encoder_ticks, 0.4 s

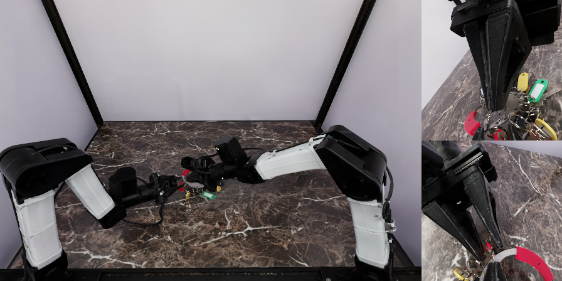R joints 54 118 71 14 -26 -30, 288 71 89, 14 86 -49, 98 -4 22, 2. L joints -36 109 22 76 23 39, 285 107 73, 49 -85 -19, -77 -32 -55, 20. Camera -171 2 656, 76 0 -65, -1 -100 0
2660,3389,2856,2209,1755,1704,2,1637,3293,2297,2914,2313,2493,20

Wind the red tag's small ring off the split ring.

2668,3375,2845,2211,1762,1711,0,1636,3294,2284,2945,2282,2474,18
